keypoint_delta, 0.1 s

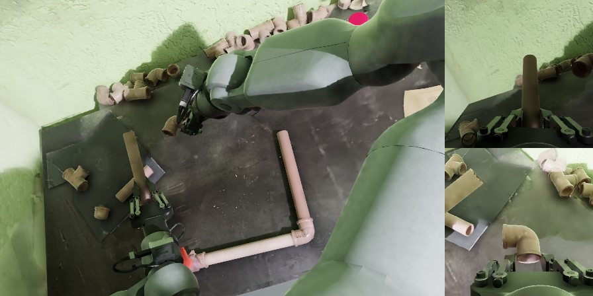R -298 769 393, -60 79 16, 31 4 95, 34. L -395 755 252, -45 27 85, 86 40 32, 25. Camera 847, -24 90 37, 97 26 0

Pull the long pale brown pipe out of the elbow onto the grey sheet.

R466502491509499533488497467 L477507494458483486503502499
